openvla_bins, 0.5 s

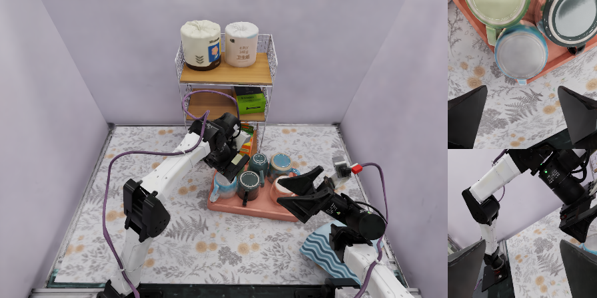R 154 104 617, -85 -52 0, 21 -35 91, 90. L -6 79 838, 24 40 89, 74 52 -43, 90. Camera 862, 0 -64 -77

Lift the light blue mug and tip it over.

128 128 128 128 128 128 254 139 137 158 128 128 128 255
